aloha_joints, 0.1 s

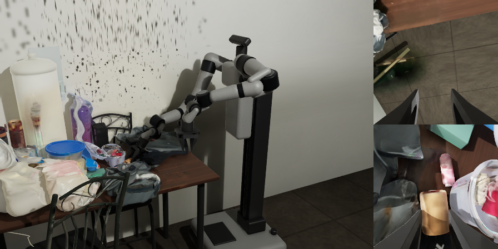R joints -19 -12 -23 -66 -14 52 1, 613 4 54, 64 4 -77, 44 -84 31, 30. L joints -47 80 -48 -118 -7 20 -74, 410 321 216, 0 0 -100, -100 8 0, 36. Camera 911 1702 867, -32 -88 -34, -94 34 0
[-0.812, 1.404, -0.843, -2.054, -0.127, 0.354, -1.291, 0.40, -0.331, -0.217, -0.401, -1.149, -0.251, 0.910, 0.013, 0.33]

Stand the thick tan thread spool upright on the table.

[-0.812, 1.404, -0.843, -2.054, -0.127, 0.354, -1.291, 0.41, -0.391, -0.120, -0.646, -1.320, -0.261, 1.146, -0.009, 0.28]
